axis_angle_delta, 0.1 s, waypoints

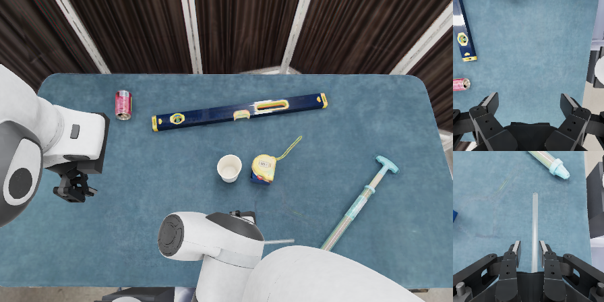R 221 -74 65, 4 -48 -88, -99 -11 1, 27. L 333 254 308, 2 -1 -100, -100 -2 -2, 85. Camera 172 -12 846, 36 1 -93, 2 -100 0

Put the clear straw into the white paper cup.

right position: -0.5 0.0 -0.6; rotation: -0.37 -0.46 -0.81 0.9
